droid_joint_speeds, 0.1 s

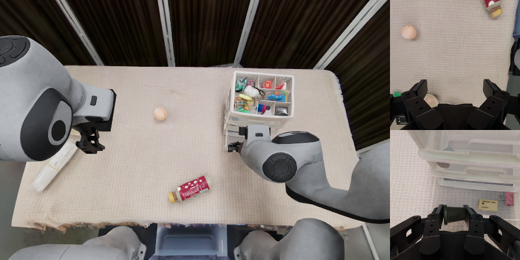R joints 65 -15 -72 -162 -116 173 58, 366 -184 103, 43 6 -90, 3 -100 -5, 31. L joints 1 -41 -1 -154 -1 113 45, 332 246 309, 1 0 -100, -100 -1 -1, 85. Camera 131 -19 860, 36 1 -93, 2 -100 -1

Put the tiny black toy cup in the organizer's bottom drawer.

[1.13, 0.06, -1.06, 0.16, -0.46, -0.25, 0.63, 1.00, 0.00, 0.00, 0.00, 0.00, 0.00, 0.00, 0.00, 0.00]
